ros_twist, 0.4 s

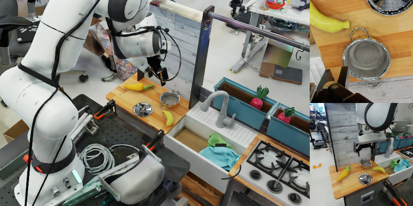R 595 109 153, 10 -12 -99, 16 98 -10, 85. Camera -215 -586 1061, 54 47 -70, 66 -75 0

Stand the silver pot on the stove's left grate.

twist: {linear: {x: 0.035, y: 0.012, z: -0.069}, angular: {x: 0.02, y: 0.01, z: 0.02}}
gripper: {position: 0.085}
